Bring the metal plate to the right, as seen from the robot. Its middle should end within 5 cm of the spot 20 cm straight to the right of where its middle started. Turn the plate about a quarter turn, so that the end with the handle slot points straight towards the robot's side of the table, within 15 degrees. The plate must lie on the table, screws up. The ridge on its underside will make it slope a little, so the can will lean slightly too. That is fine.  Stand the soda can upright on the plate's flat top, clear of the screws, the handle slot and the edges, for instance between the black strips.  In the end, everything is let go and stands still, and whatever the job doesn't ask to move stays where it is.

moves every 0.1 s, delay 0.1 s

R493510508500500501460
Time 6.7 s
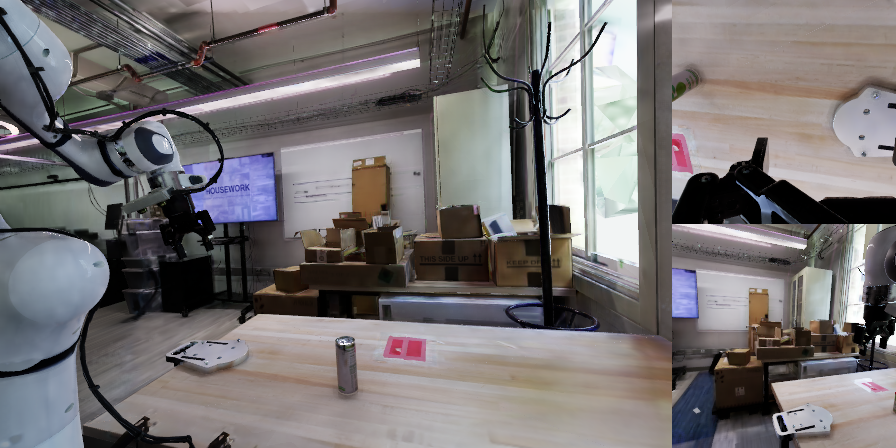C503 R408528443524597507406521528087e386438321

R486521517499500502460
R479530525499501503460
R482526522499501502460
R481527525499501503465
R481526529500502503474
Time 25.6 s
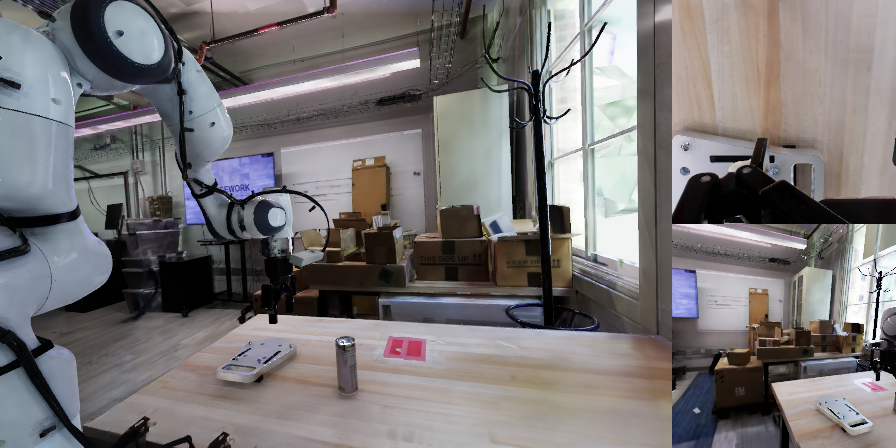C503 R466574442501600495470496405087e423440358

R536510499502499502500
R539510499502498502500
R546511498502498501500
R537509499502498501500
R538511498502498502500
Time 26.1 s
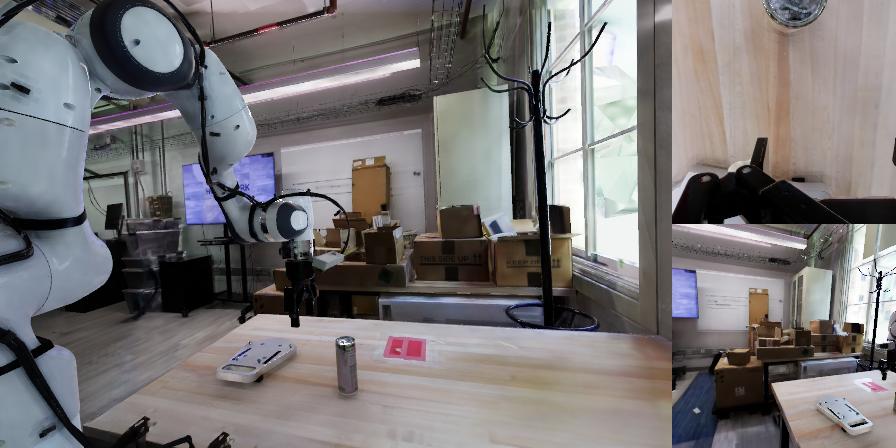C503 R478576440501600497469497405087e431443357

R540512498502498501500
R544512497
R537511498
R533511499
R528510499501498501500
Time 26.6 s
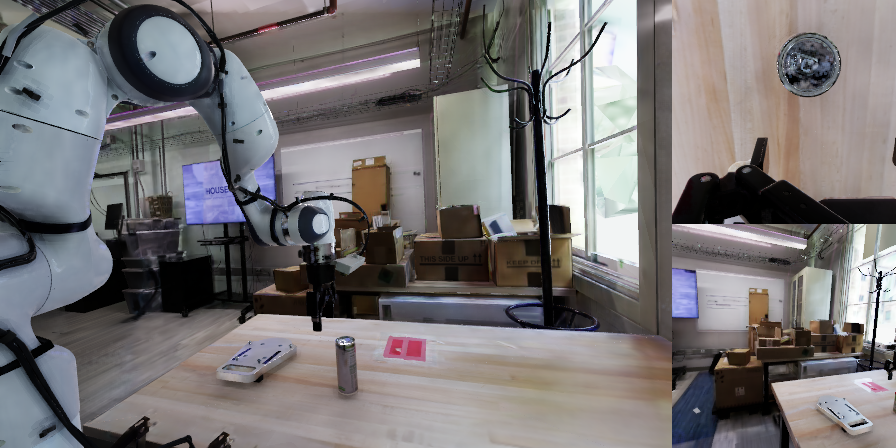C503 R491579439501600499468499405087e439447356

R526509499
R524508498
R521508498
R518508498
R516507497
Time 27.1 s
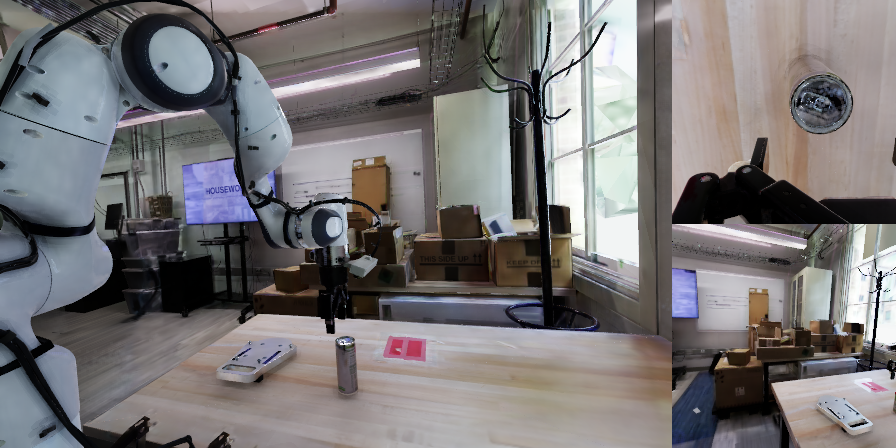C503 R498580439501600500468501405087e443449355

R514507497499498501500
R514507496
R514507496
R512506496
R509506496
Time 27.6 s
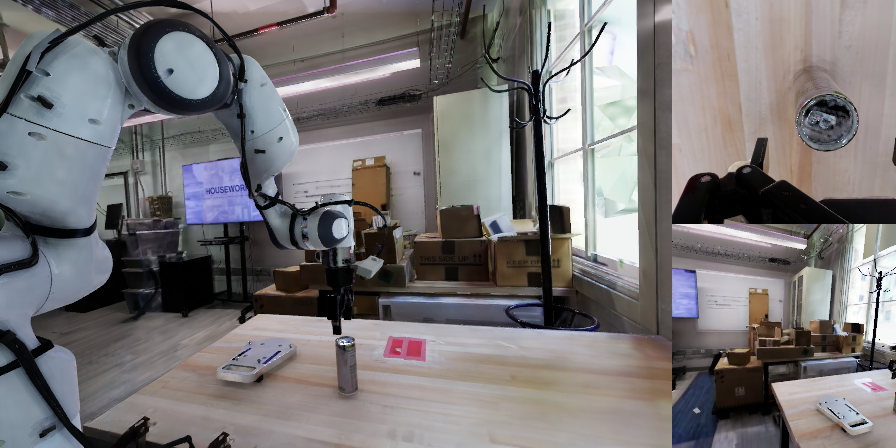C503 R502580439501600501468502405087e445451355

R506506496
R505505496
R505505496
R505505496
R504505497
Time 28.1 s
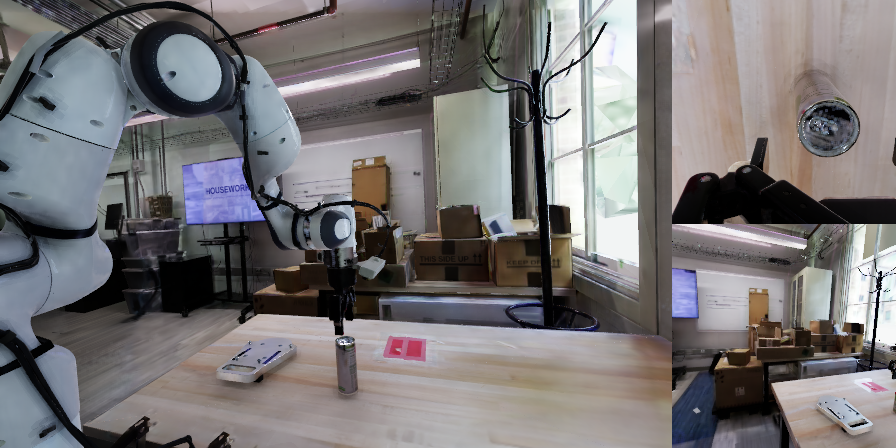C503 R503581438501600500469501405087e446452355

R503504498
R501502499
hold
hold
hold
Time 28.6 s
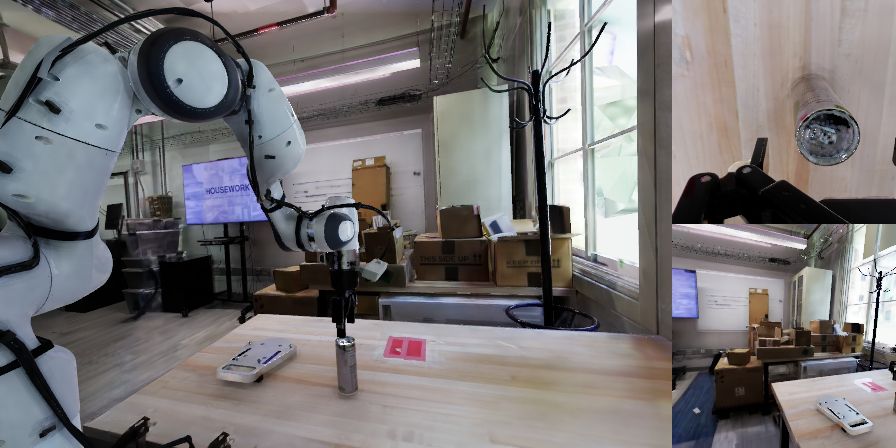C503 R503582438500600500470500405087e448453355

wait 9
R500499498
R500499498
R500499498
hold
hold
hold
hold
hold
R498504499
R497506499
R497509499
R497510500
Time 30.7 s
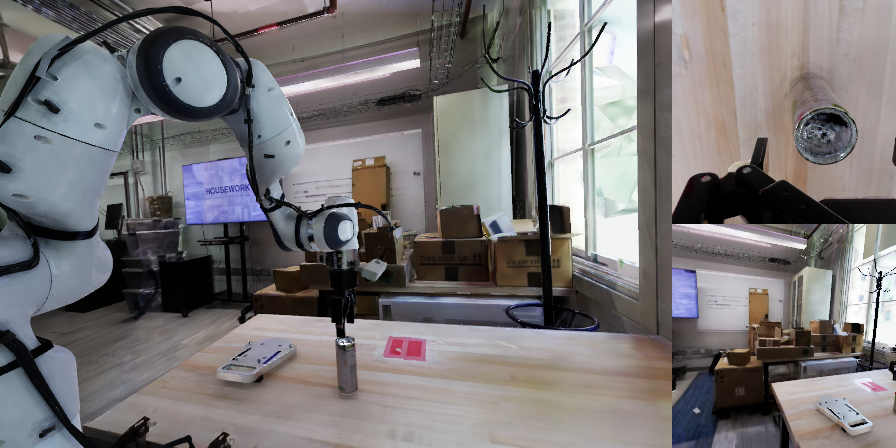C503 R502583437500600499470499405087e448452355

R499510501
R500512503
R502513504
R503515505
R503517507503502499500
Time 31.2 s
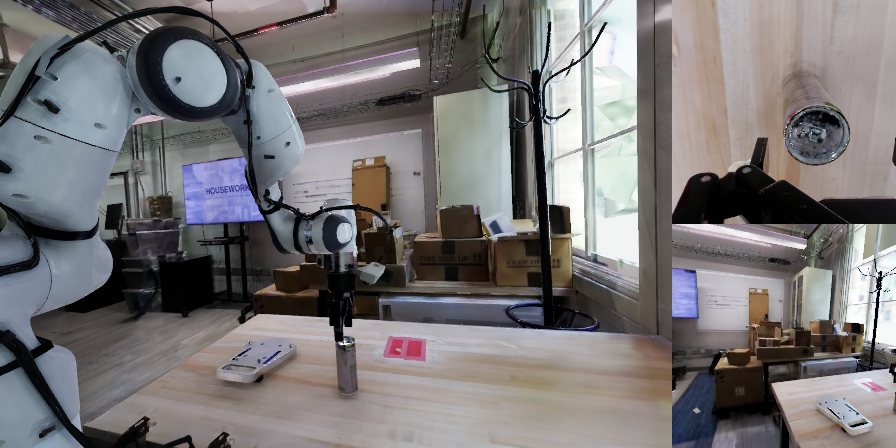C503 R502584435500600497472498404087e448453355

R502519508503502500500
R502520509503502500500
R502520510503503500500
R502520510503503499500
R502520510503503499500
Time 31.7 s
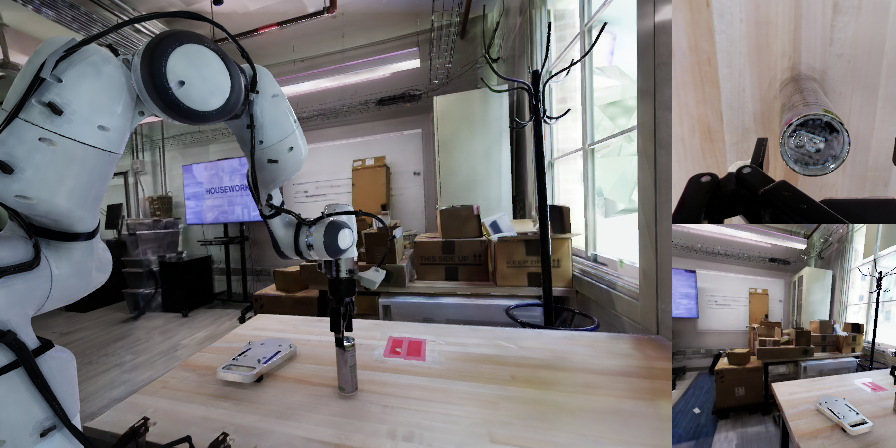C503 R502588435500600498472498404087e449454355

R502520510502502500500
R502519510502502500500
R502517510502502500500
R503514511503503499500
R504512511503503499500
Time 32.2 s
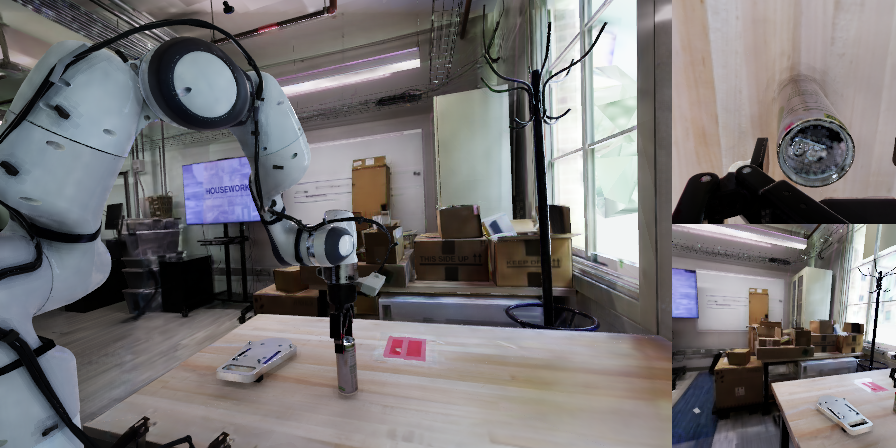C503 R501591435500600498472498404087e451455355

R504510511503503499500
R503510510502503499500
R503510510502502500500
R503510510502502500500
R503509509
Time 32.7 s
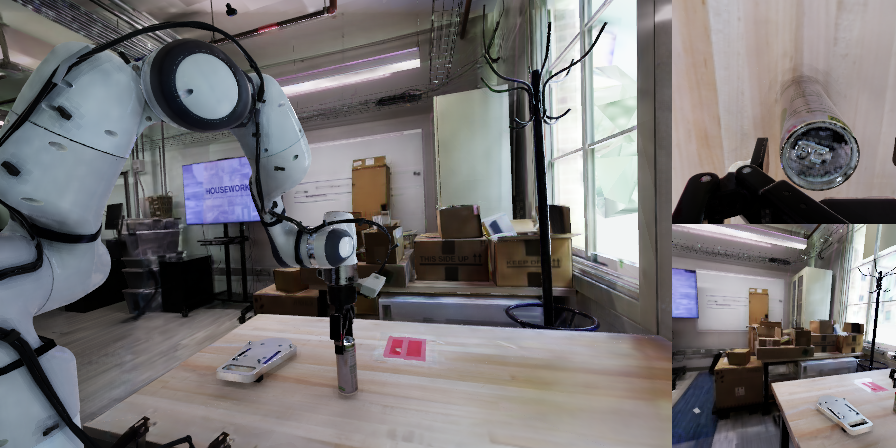C503 R501593436500600499471499404087e452456356

R504506507
R504503505
R503500503
R502499501
hold
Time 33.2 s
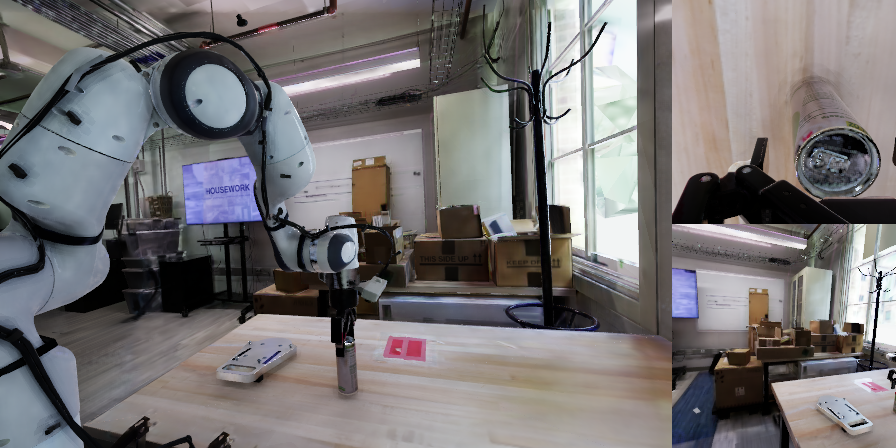C503 R502594438500600500470500405087e453458357

hold
R499499499
R499499499
R499499499
R499499498
R499499498
R499499498
R499499498
R499499498
R499499498
R499499498
R499499498
R499499498
R499499498500500500460
R499499498500500500460
R499499498500500500460
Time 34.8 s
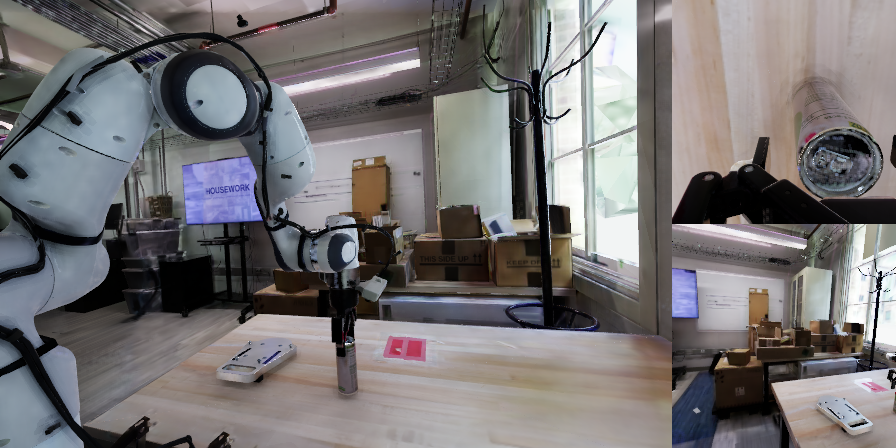C503 R502594438500600500470500405071e453458357

R499499498500500500460
R499499498500500500460
R499499498500500500460
R499499499500500500460
R499499499500500500460
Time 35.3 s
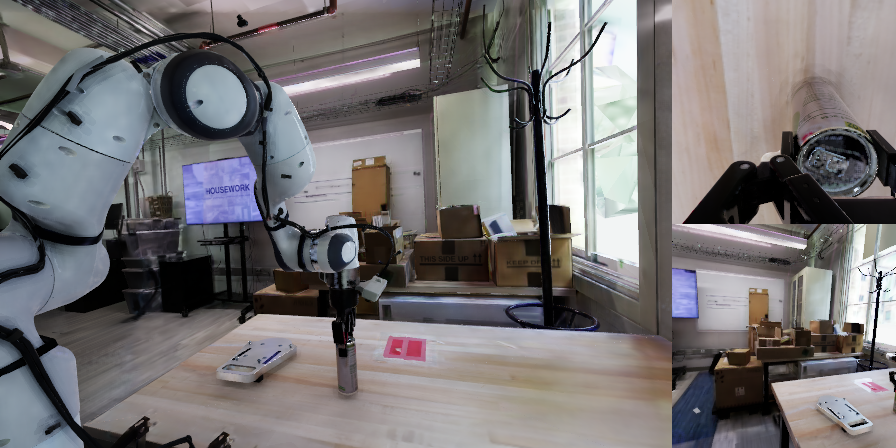C503 R502594438500600500470500405054e453458357

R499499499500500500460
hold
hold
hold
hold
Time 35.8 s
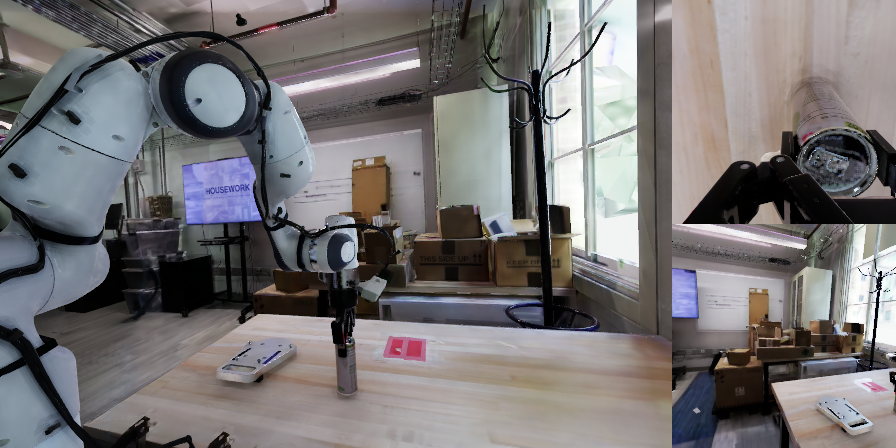C503 R502594437500600500470500405054e452456357

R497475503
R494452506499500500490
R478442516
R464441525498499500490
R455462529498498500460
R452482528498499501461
